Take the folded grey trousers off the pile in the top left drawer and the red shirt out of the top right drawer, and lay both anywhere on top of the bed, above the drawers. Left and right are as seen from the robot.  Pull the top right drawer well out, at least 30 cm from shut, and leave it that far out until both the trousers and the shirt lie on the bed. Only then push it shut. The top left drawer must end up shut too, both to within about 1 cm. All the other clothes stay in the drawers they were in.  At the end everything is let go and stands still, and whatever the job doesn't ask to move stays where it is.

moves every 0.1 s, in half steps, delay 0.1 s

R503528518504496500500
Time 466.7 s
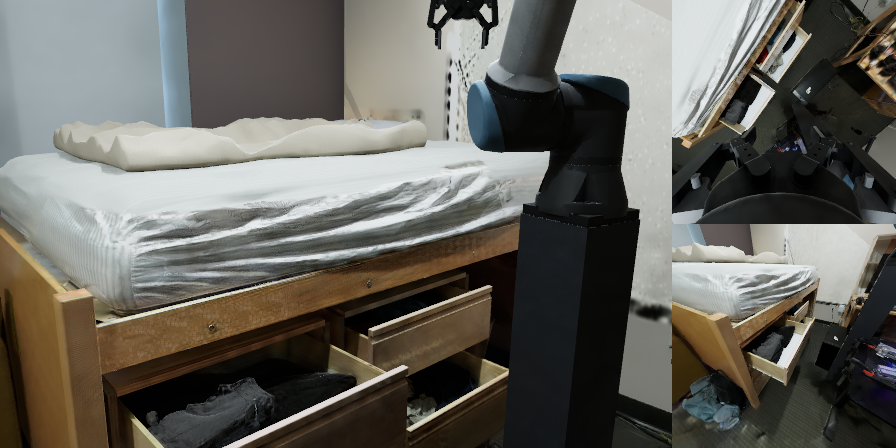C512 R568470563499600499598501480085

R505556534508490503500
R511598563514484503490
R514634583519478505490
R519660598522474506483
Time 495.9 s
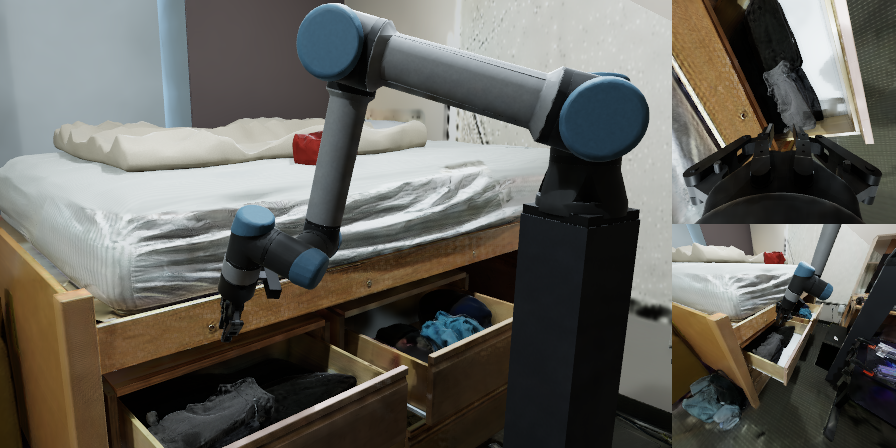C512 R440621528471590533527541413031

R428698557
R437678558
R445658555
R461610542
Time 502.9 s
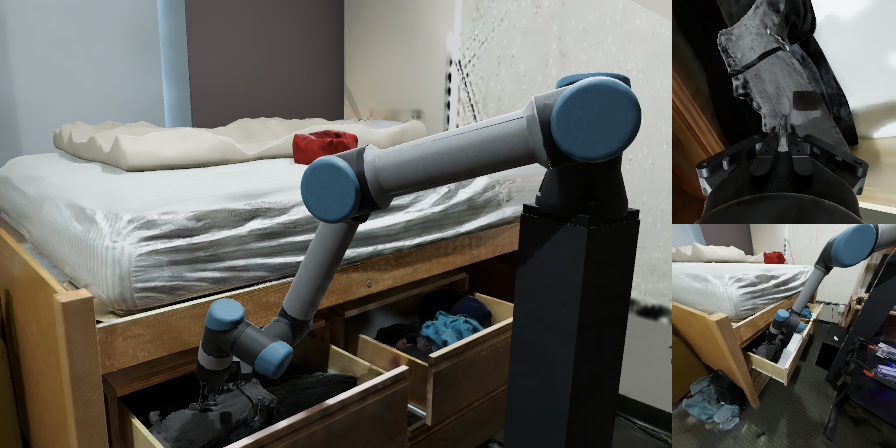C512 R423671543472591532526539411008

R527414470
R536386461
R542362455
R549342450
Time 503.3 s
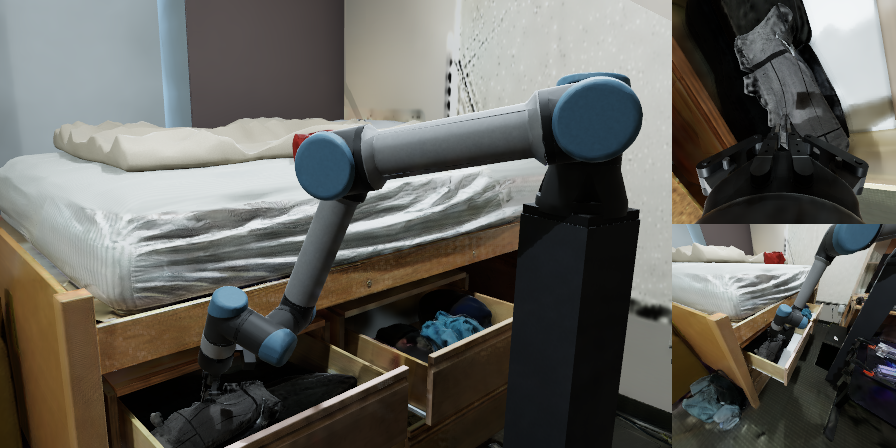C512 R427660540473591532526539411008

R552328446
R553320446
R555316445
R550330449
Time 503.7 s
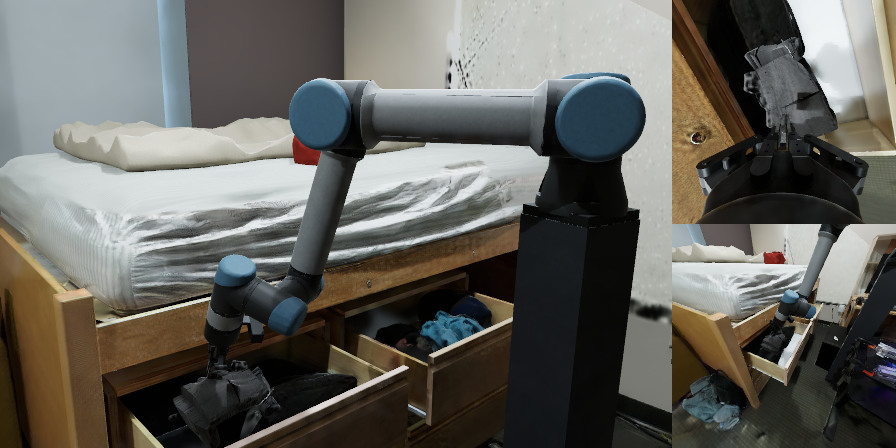C512 R432642534473591531526538411008

R546344453
R534386467
R521424478
R512456487
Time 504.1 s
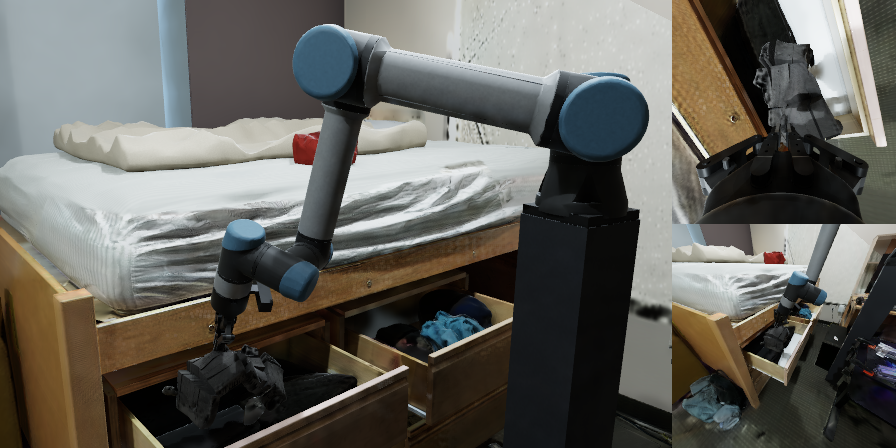C512 R437624529473591531526538411008

R506476493
R502488495
R501492497
R499494498
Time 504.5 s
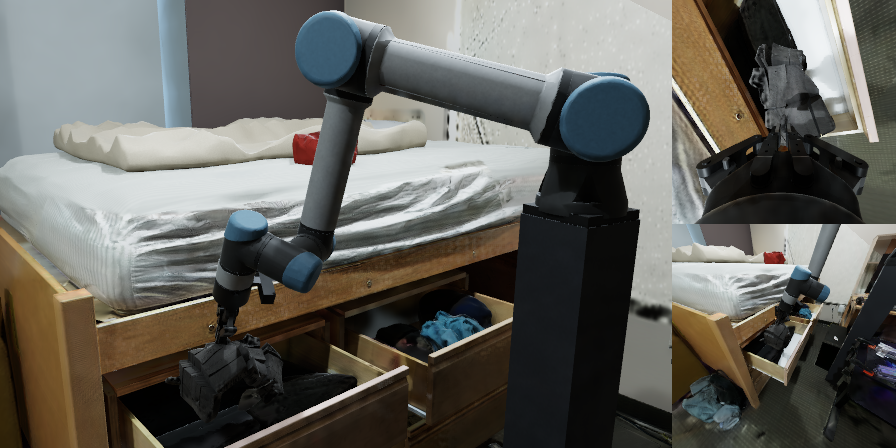C512 R438621528473591531526538411008

hold
hold
hold
hold
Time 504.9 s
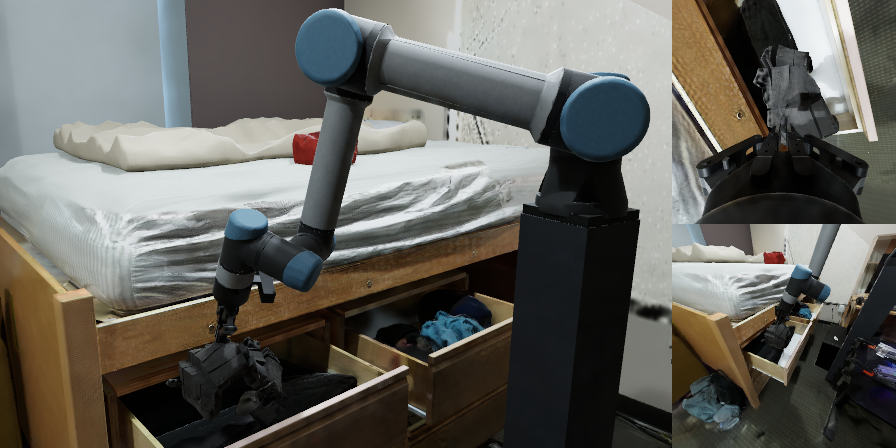C512 R438620528472591532526539412008

hold
hold
R501466502
R504432505497502499492
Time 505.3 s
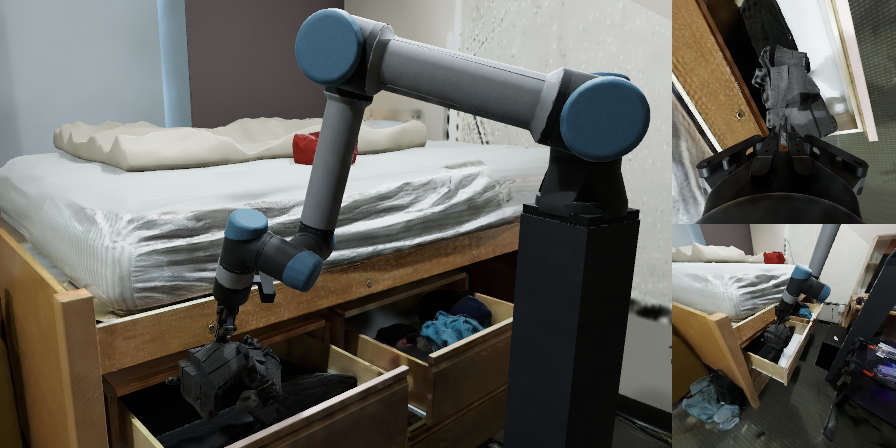C512 R438620528472591532526539412008

R507380506497502497492
R510340509494502496492
R513312510493502494492
R515296511493502494492
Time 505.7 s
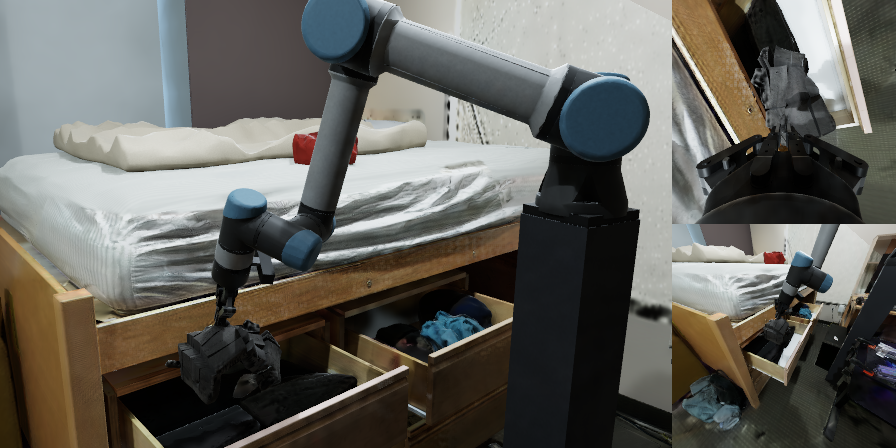C512 R439605528473591531526537411008

R517288510493502494492
R517284510493502494492
R517282510493500494492
R517282510491500495492
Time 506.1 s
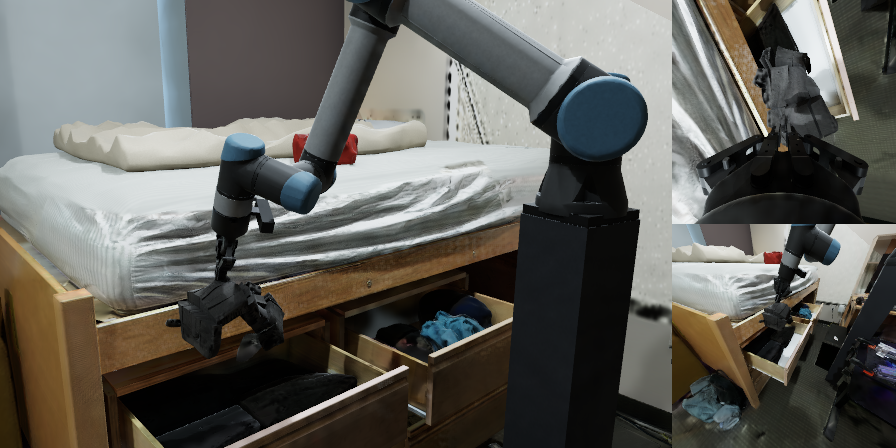C512 R440582529475593529526535410008

R517282510491500495492
R519282510491502495492
R519282510493502494492
R519282510493502494492
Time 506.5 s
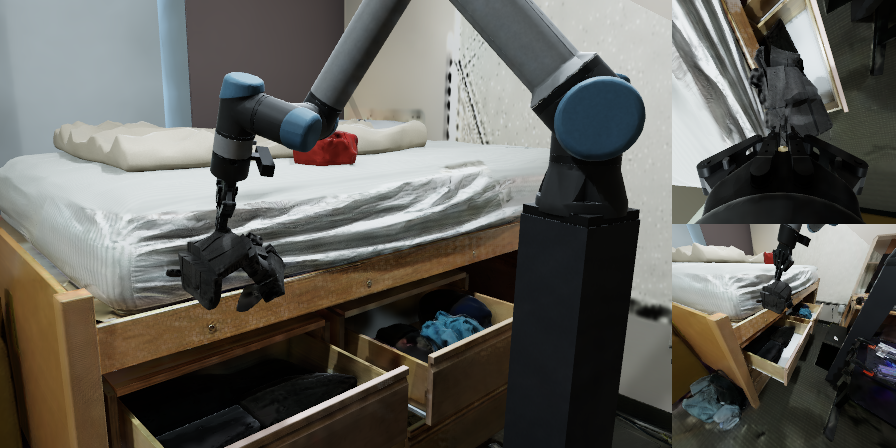C512 R441553531478594526526531409008

R519280510493502494492
R517280510493502494492
R516278513493502494492
R515278515493502494492
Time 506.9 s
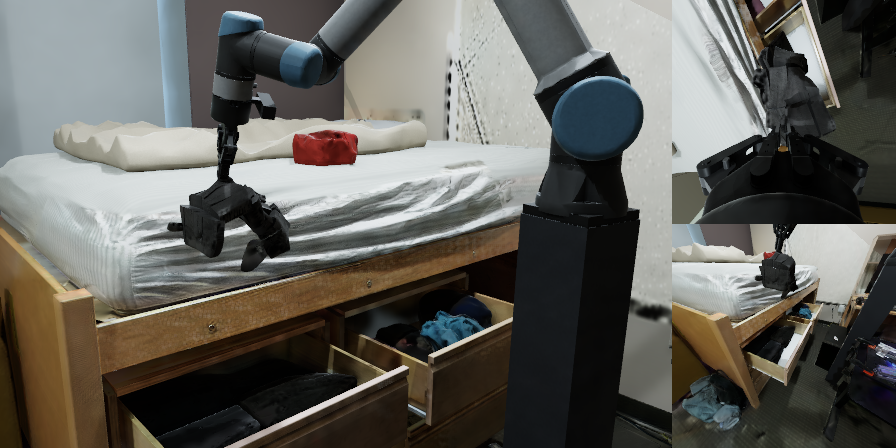C512 R443526531480595523526528408008

R512280530493500494492
R509284544494500496492
R503300576495500498492
R497316605
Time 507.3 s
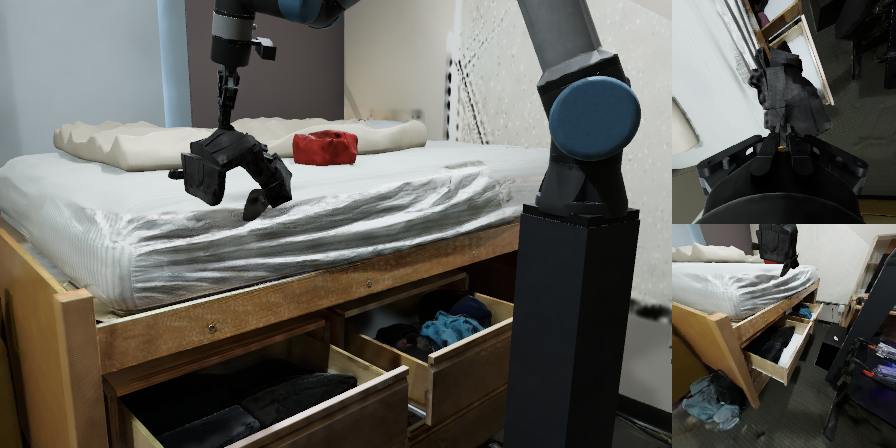C512 R444501535482596521527525407008

R491352642
R485382670501502502492
R479422692503502503493
R475456707504502505493
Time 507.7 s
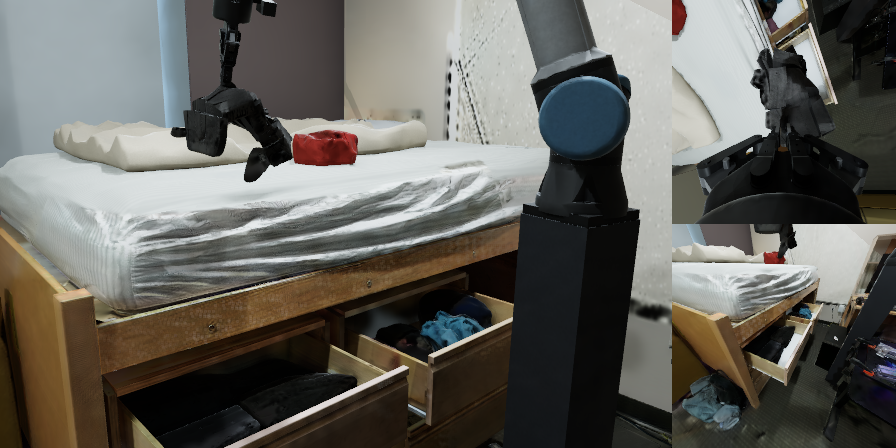C512 R442483552482596521526525407008

R472482717504500505493
R471498719506500504493
R470508722506500504493
R470514722506500504493
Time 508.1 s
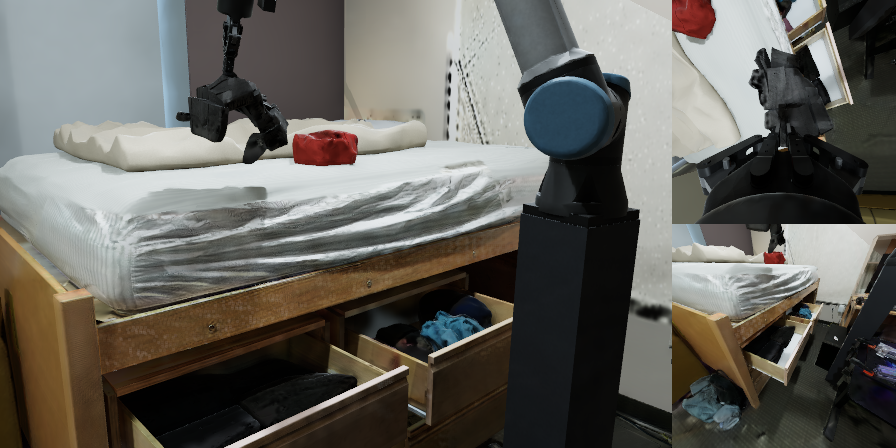C512 R439479574480595523525528407008

R469516725506500504493
R469518725507500506493
R456538710504500505493
R441558695
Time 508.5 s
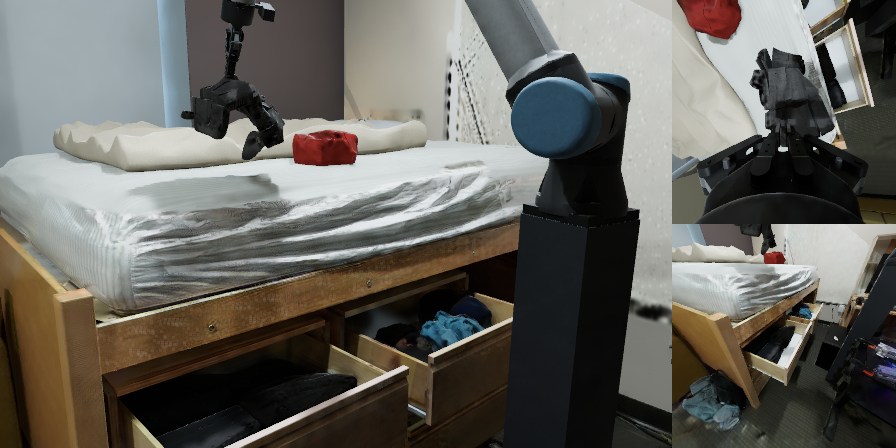C512 R435480604477594527525532408008

R423594640
R407622590
R397644540
R393656503497500497493
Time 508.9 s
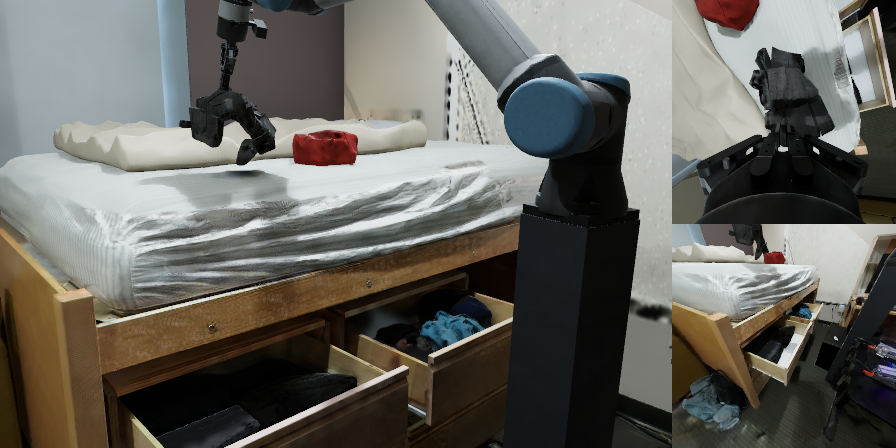C512 R425490620476593527524533409008

R403662490
R416664489
R457646511
R494628533
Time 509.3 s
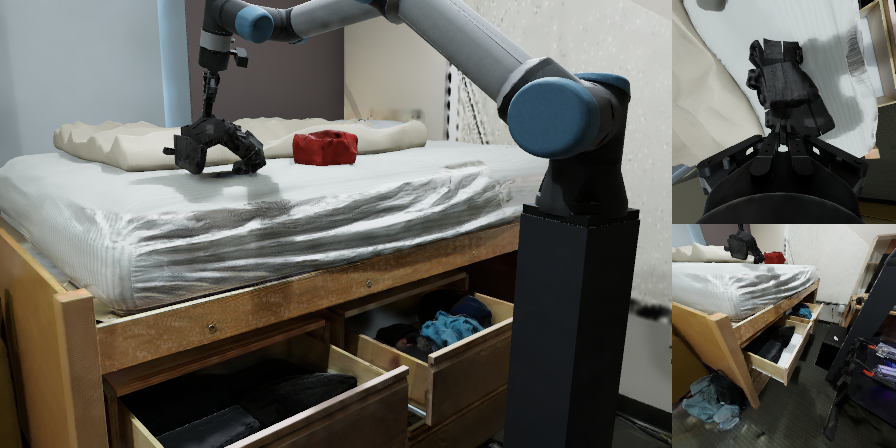C512 R415505619477594527524532408008

R524608548
R542596556
R551590555
R552584552
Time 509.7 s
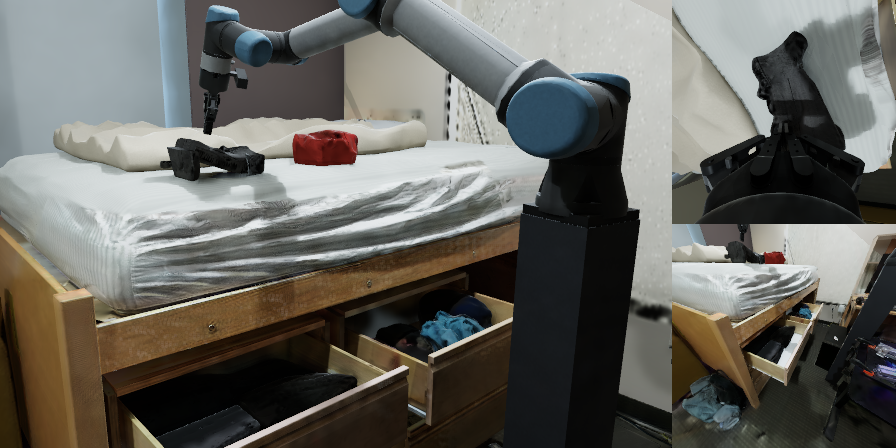C512 R416518624477593527524533409001

R541568537497500497530
R530552525497500497530
R519540514497500497530
R514532507497500497530
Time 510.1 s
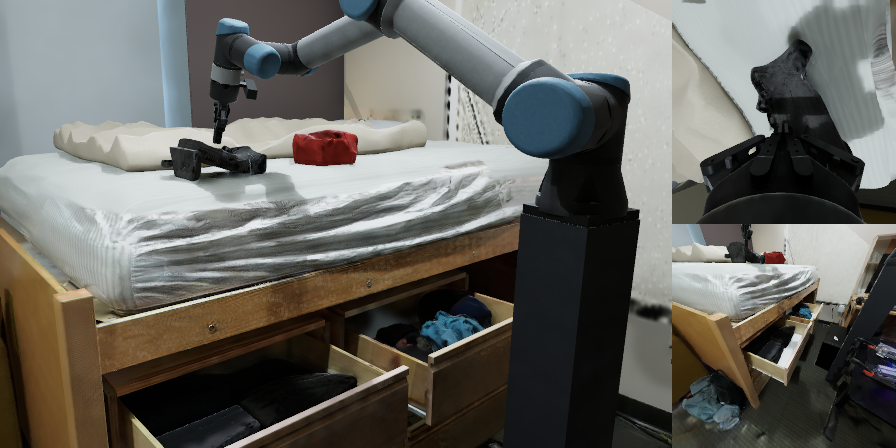C512 R420522628477593527524533409008

R510530503497500497517
R507528501
R506524500
R504518500
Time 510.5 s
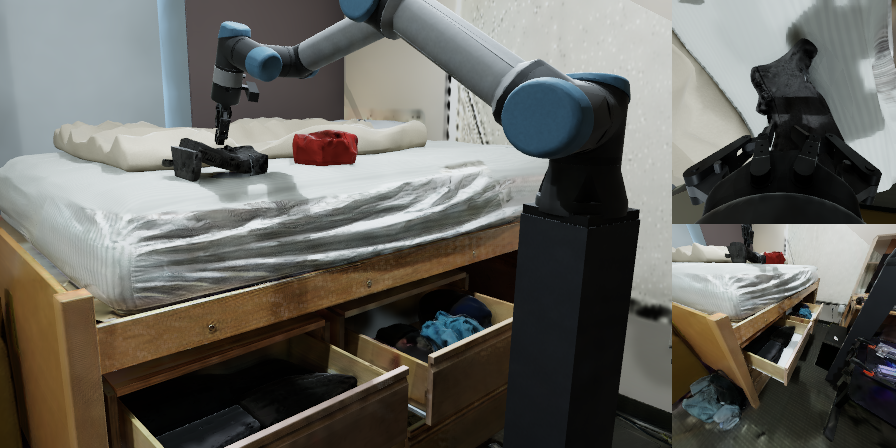C512 R421525629477594526525532408031

R502510499
R502504499
hold
R500496500
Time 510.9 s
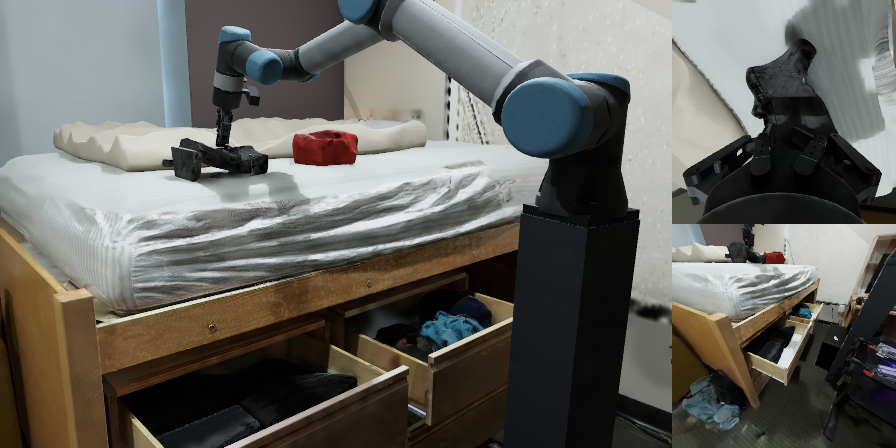C512 R421527629478594525525531408031

R498494501
R498494501
R498494501
R498494501
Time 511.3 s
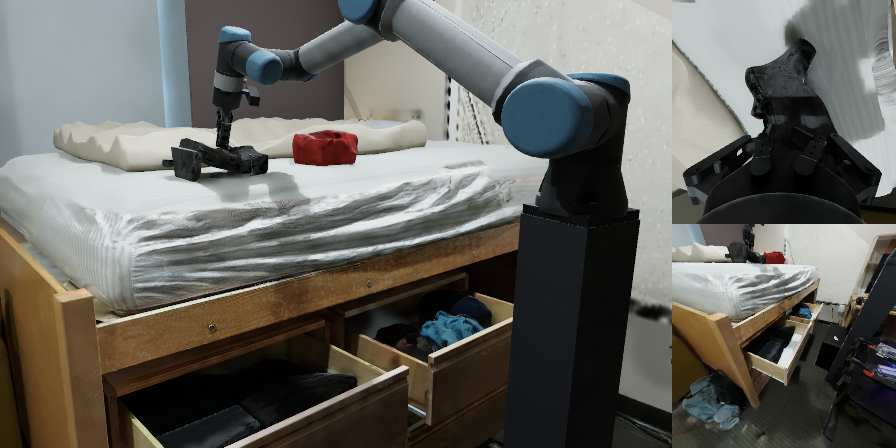C512 R422527629478594525525530408031

R498494501
R498494501
R498494501
R498494501
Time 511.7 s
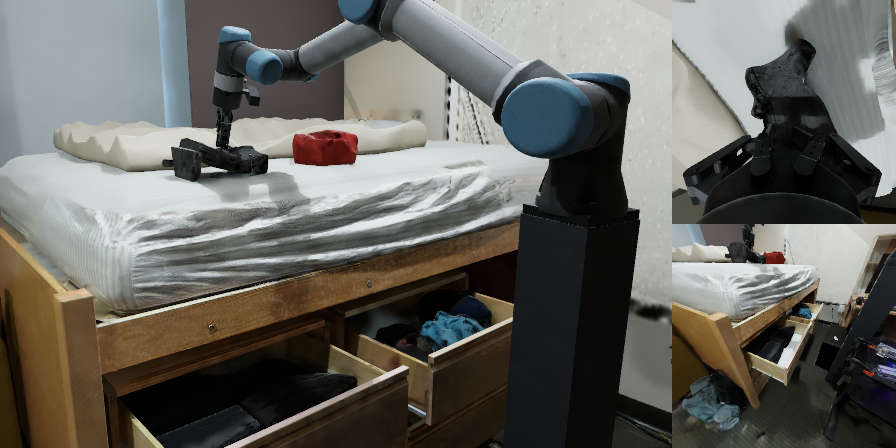C512 R422527629478594525525531408031

R498494501
R500496500
hold
hold
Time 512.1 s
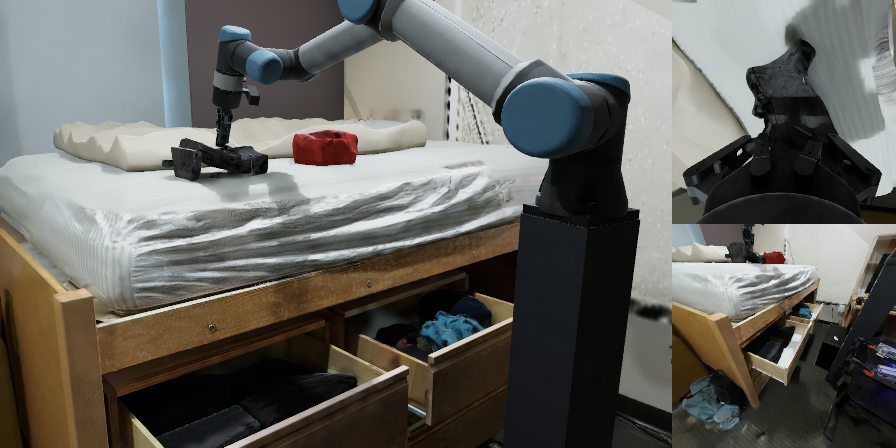C512 R421527629478594526525531408031

hold
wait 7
R505462491
R513422484
R538392454
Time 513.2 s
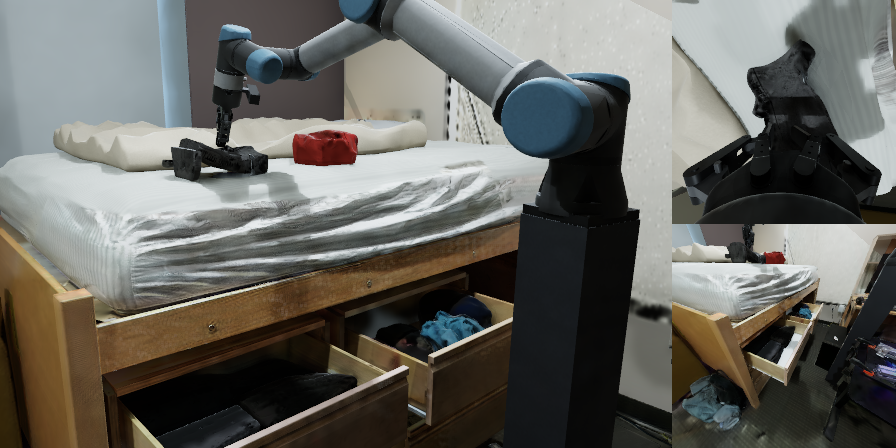C512 R422524629478594526525531408031

R561374427499498498500
R590400392499496498493
R611432366497496497493
R628466348496494495488
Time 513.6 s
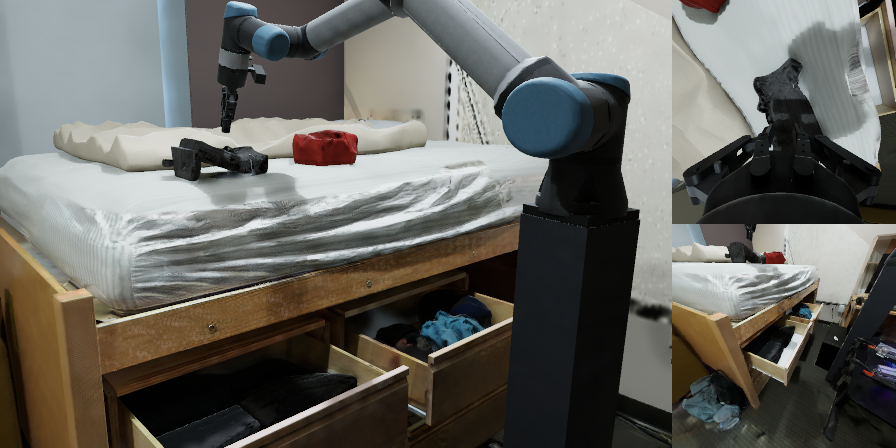C512 R430511620478594525526530408031

R636488336496494495488
R641502332496494495490
R642508330498494494491
R641514328498492494491
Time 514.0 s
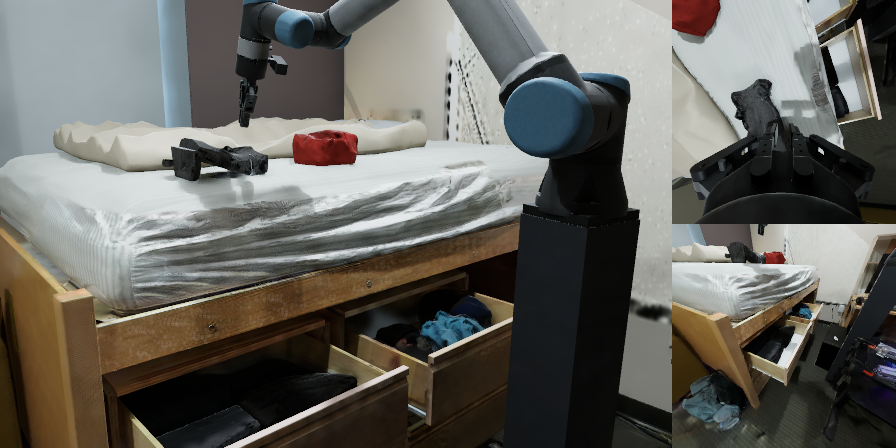C512 R446510601480595523528528408019

R642518330498492494491
R640532330498492496492
R639546333498494496492
R635568339499494498493
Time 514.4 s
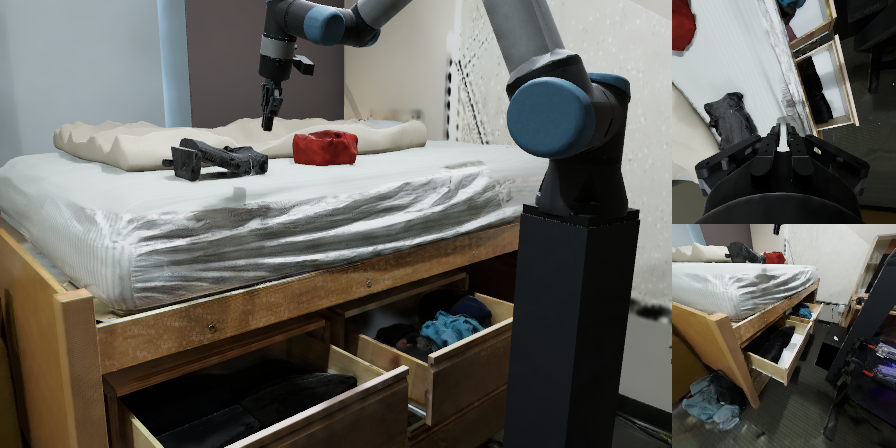C512 R463512580481596522532527409010

R630586343499494498493
R620610354500496500494
R611628364500496500495
R598650380503496501500
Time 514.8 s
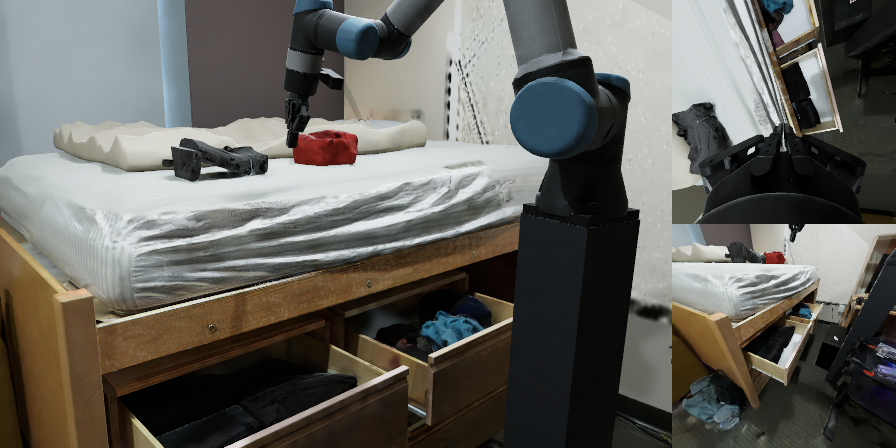C512 R477522564481596521533526410004

R587666391
R572682408505498502500
R562694419506498504500
R554702430506500504500
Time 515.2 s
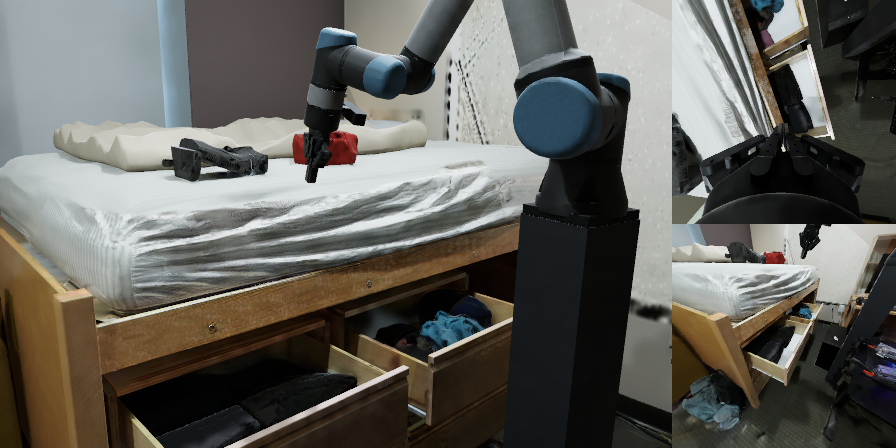C512 R488543550480595523534528410002

R550708436504500505498
R547712440504500505498
R545714441504500505498
R543714441504500505498
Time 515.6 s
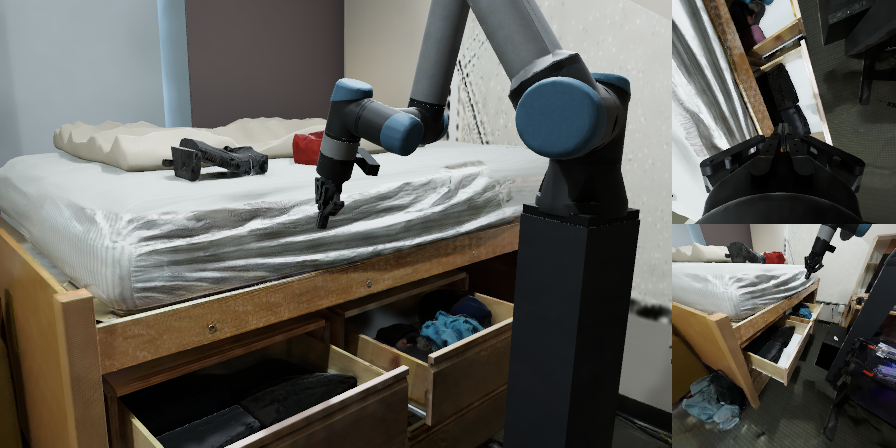C512 R493565544478594525534531411002

R543716441506500504498
R544716443506500504498
R544716443506500504498
R544716443506500504498
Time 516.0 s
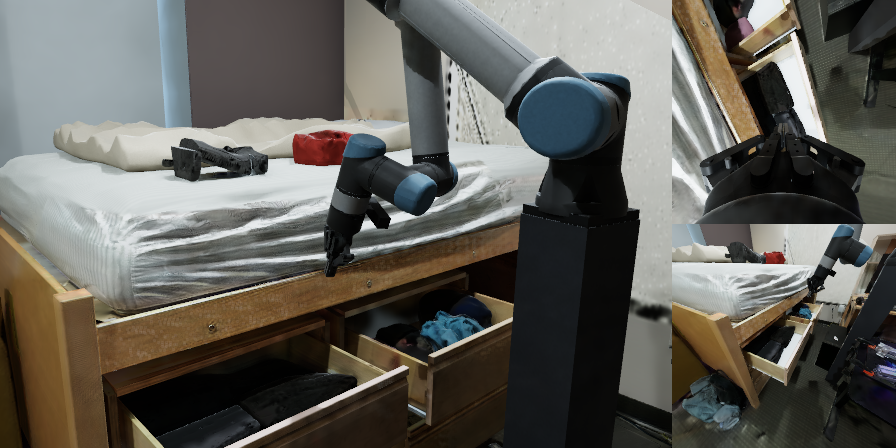C512 R498593537476593527533534412002

R544718443504500505498
R544718443504500505498
R546718442504500505498
R543718446504500505498
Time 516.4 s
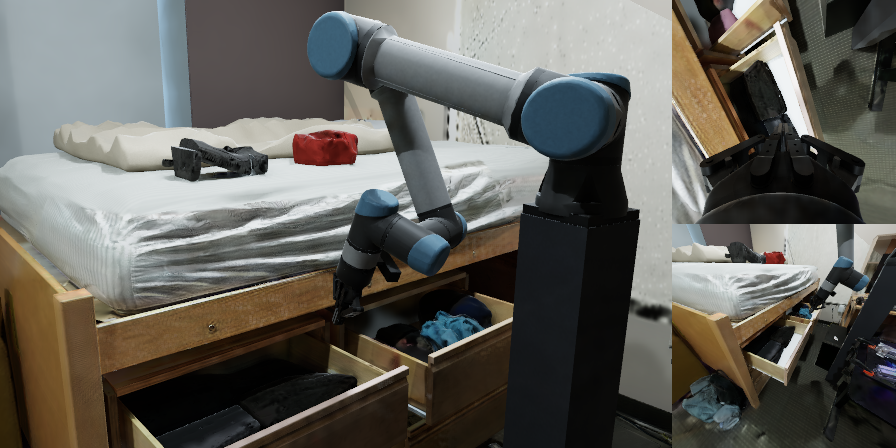C512 R502615531474592529532537413002

R540716449506500504498
R533714459506500504498
R528712467506500504498
R521710476506500504498
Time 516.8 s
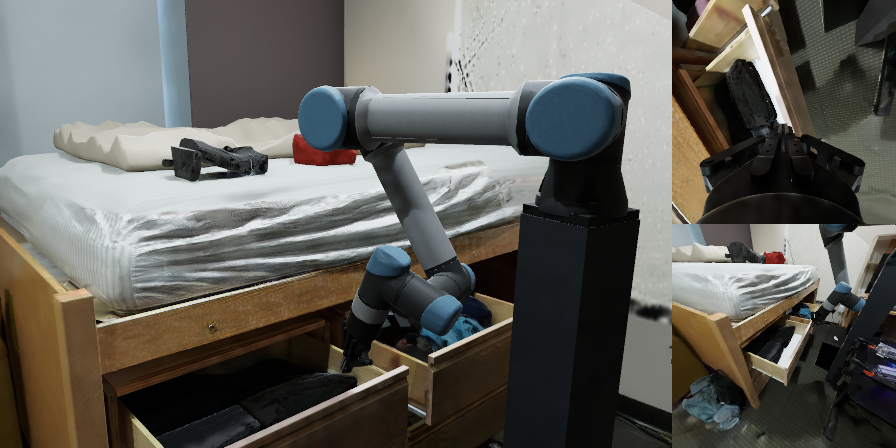C512 R506644525472591532531540414002

R515708485504500505498
R498676505
R481644523
R481598523
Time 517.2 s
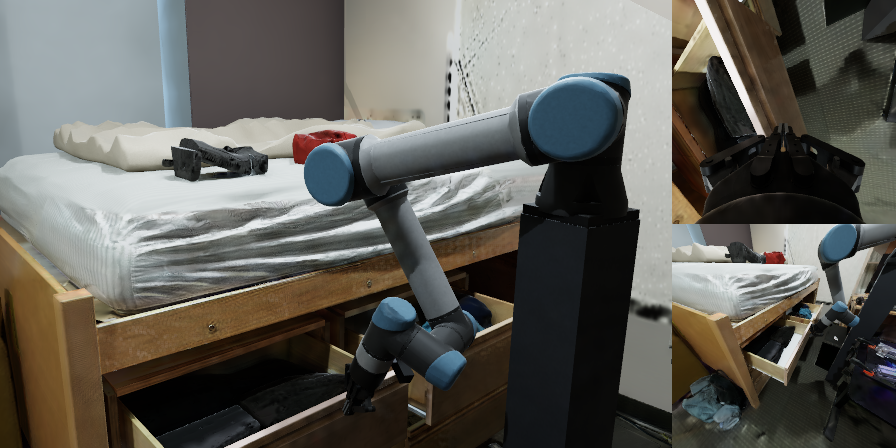C512 R507664525470590533530542414002

R486562519
R493536509
R499520503
R504512498
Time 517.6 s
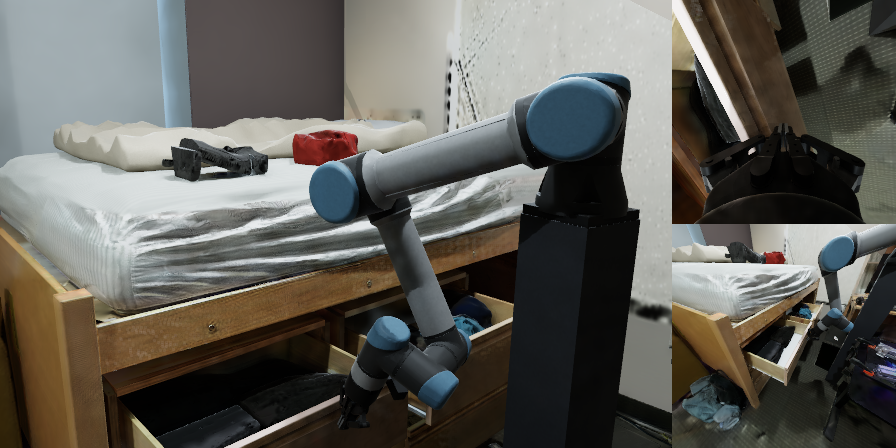C512 R504673527470589534530542415002

R505504496
R505500496
R503496497
R503494497
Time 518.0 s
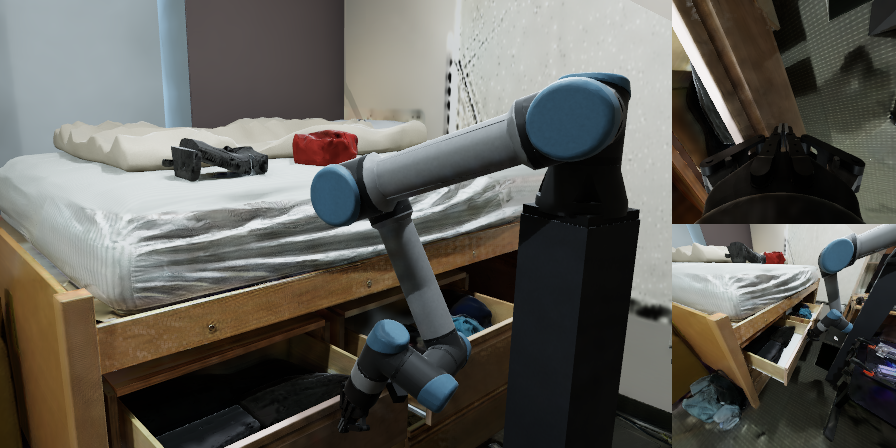C512 R505675527470589533530542414002

R502494499
R500494500
R498496501
R496496502
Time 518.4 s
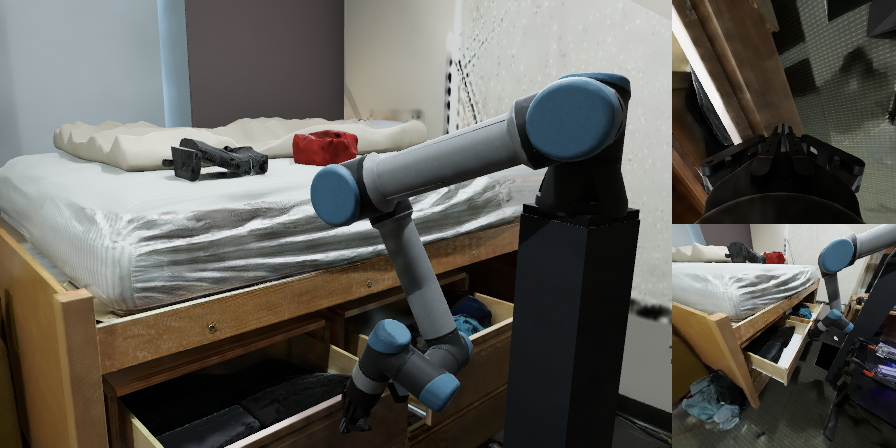C512 R506674527471590533531542414002

R494496502
R494498502
R494498502
R496500502
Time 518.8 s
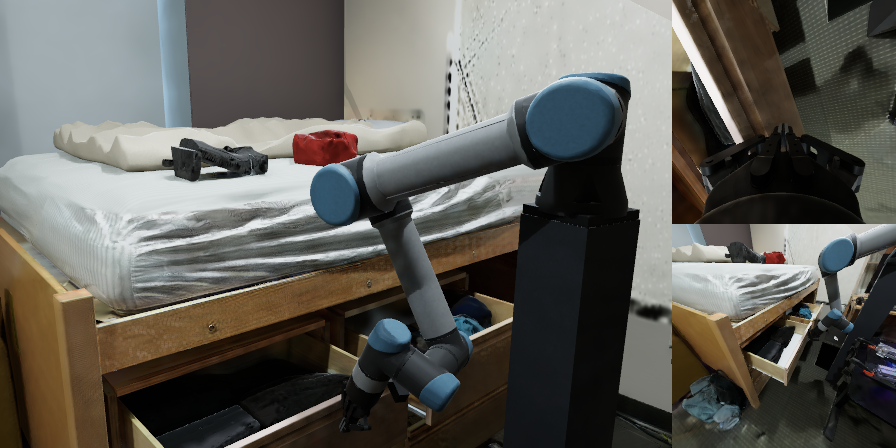C512 R505674527470590533530542414002

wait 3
R494500507
R490500513
R486500519
R481500523
R480500525
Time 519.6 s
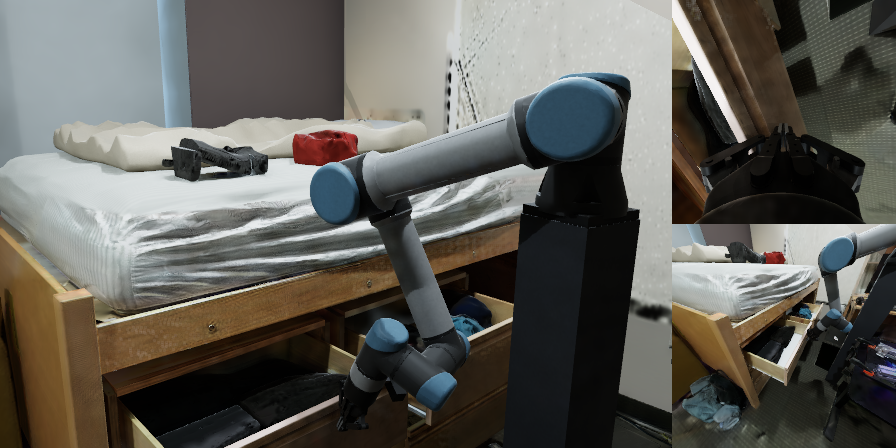C512 R504674528470589533530542415002

R478500526
R477500529
R475500530
R468500537
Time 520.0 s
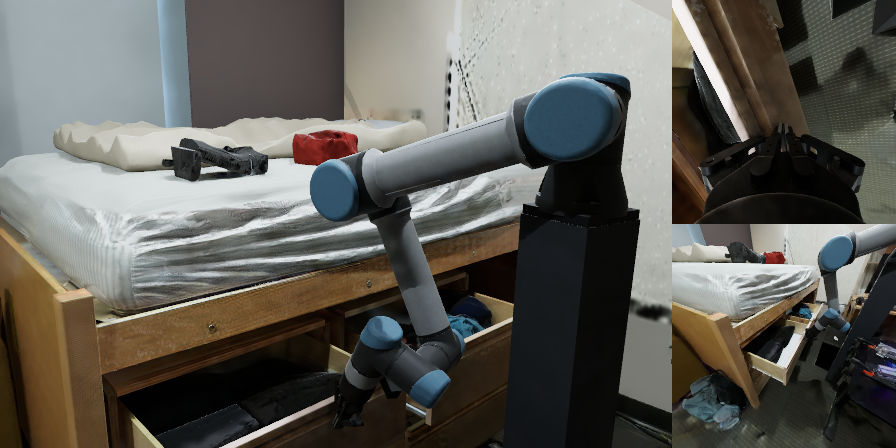C512 R501674531470589533531542415002

R464500543
R454500556
R445500566
R431500580503500501498
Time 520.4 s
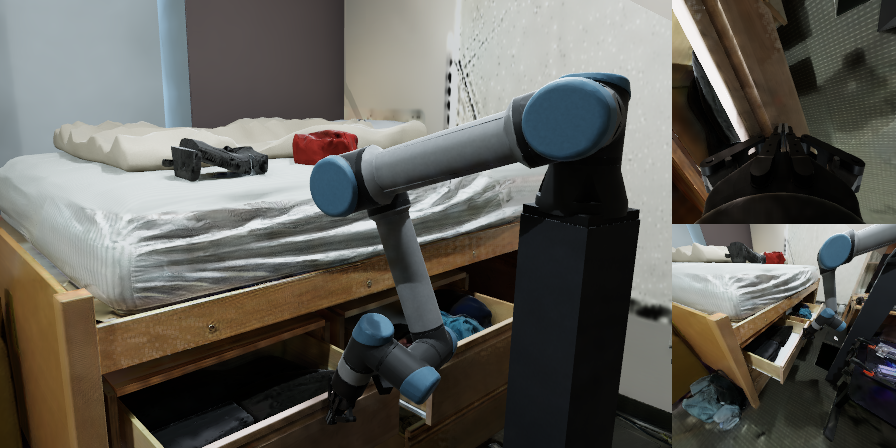C512 R497674536470590533531542415002

R422500590
R411500604509500507498
R402500614514500514498
R394500621518500518498
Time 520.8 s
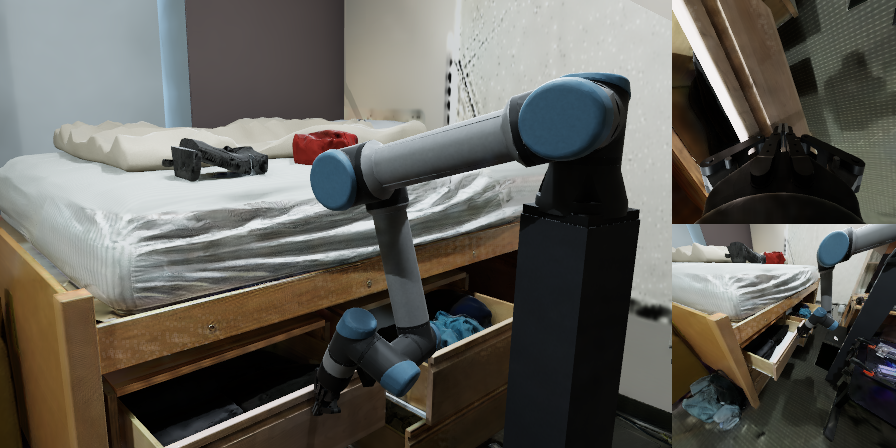C512 R488674546470589535530544415002

R391500625522500521498
R392502626524500522498
R394504626524500522498
R400506621526500522498
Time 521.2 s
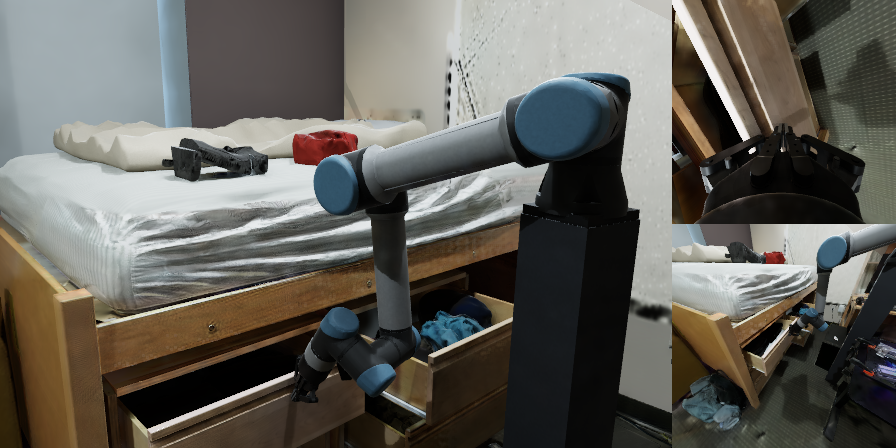C512 R472674562461581543525555420002

R404508615524500521498
R413508605519500516498
R423510596516500513498
R433510586512500508498
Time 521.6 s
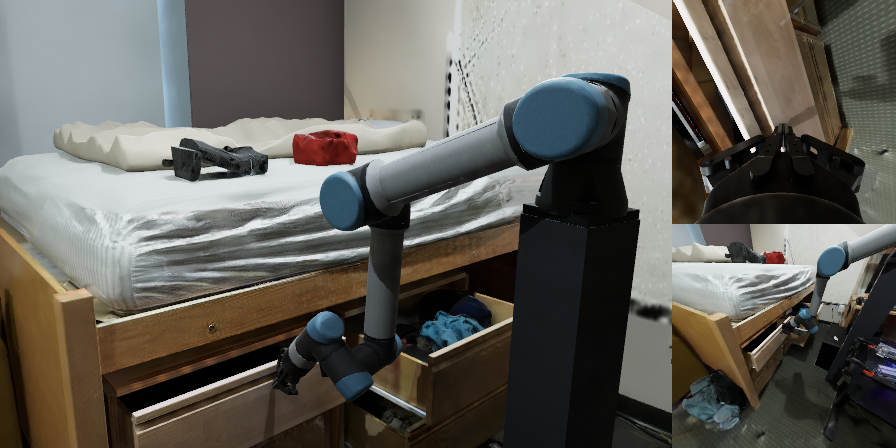C512 R461673575455574550521563426002

R442510575509500507498
R454510562506500504498
R463510552503502503498
R473512539503502503498
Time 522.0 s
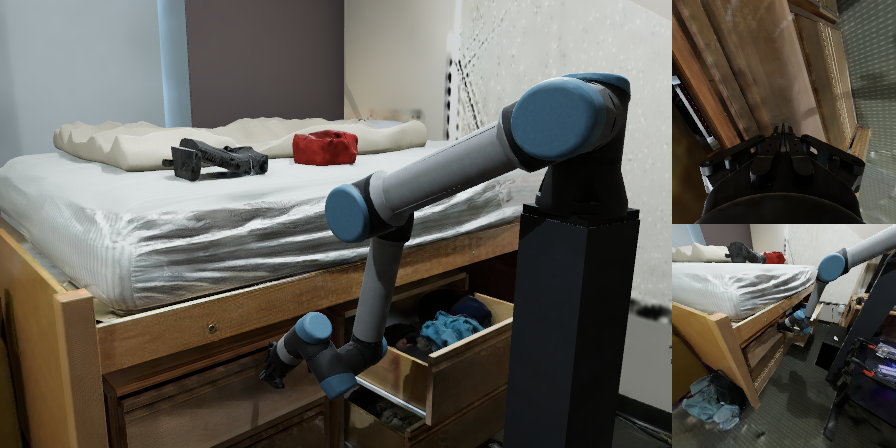C512 R452673584452569553518568429002

R482512531
R493512520
R500512511
R506512504
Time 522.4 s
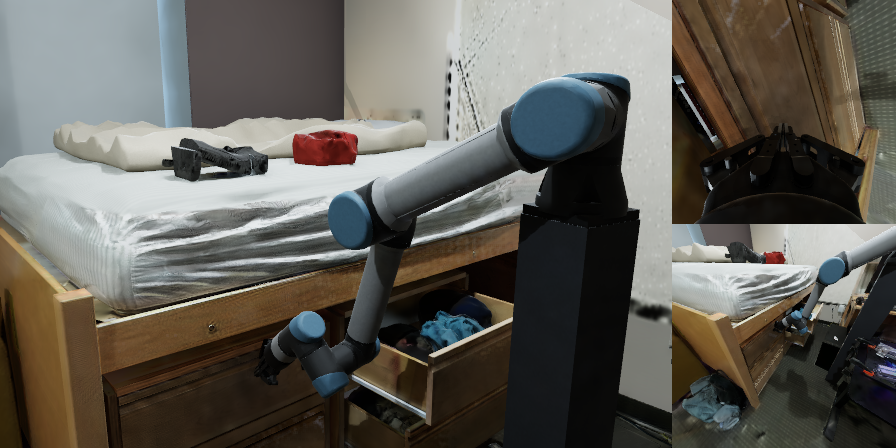C512 R448673589451568555517569430002

R509512501
R511512500
R510512498
R510512498
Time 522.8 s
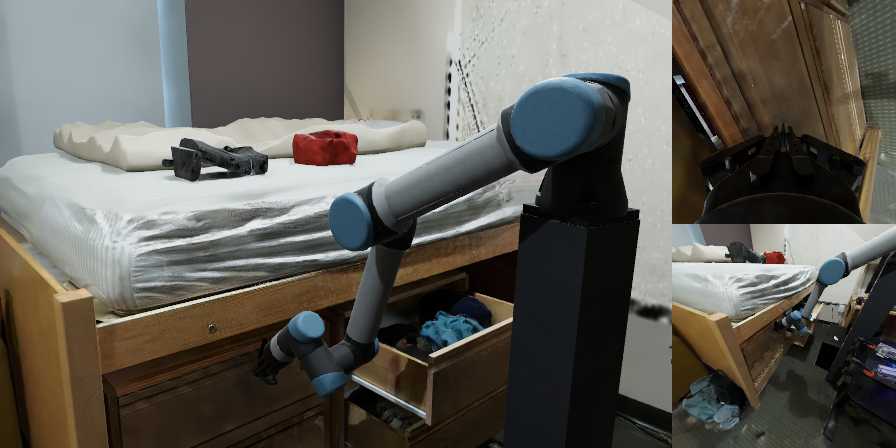C512 R448673589451568555517569430002

R508510499
R506506498
hold
hold
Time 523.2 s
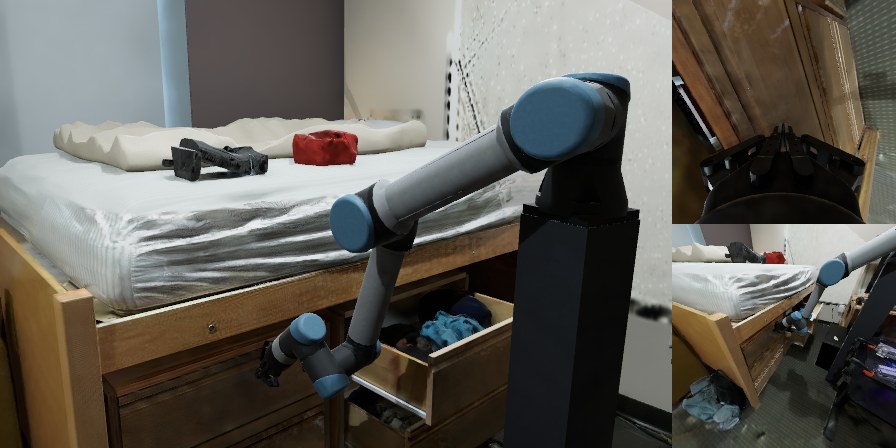C512 R449675589452568555517569429002

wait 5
R498496501
R496496502
R496496502
R496496502
R496496502
R496496502
R496496502
R496498502
hold
hold
hold
R536492481
R572484464
